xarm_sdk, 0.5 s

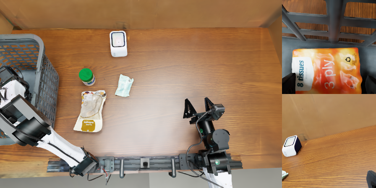R 245 -217 180, 99 16 -6, 13 -93 -34, 99. L 303 627 57, -10 58 -81, 99 15 -2, 73. Camera 37 40 896, 32 -3 -95, -3 -100 2
right.set_servo_cartesian([244.7, -217.2, 180.3, -99.5, -70.1, -71.9])
right.set_gripper_position(849)
left.set_servo_cartesian([302.8, 626.6, 56.7, -178.5, -36.2, 97.5])
left.set_gripper_position(622)

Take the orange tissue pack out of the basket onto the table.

right.set_servo_cartesian([244.6, -217.1, 180.5, -99.3, -70.2, -72.1])
right.set_gripper_position(850)
left.set_servo_cartesian([296.5, 621.9, 44.6, -177.3, -34.6, 96.6])
left.set_gripper_position(499)
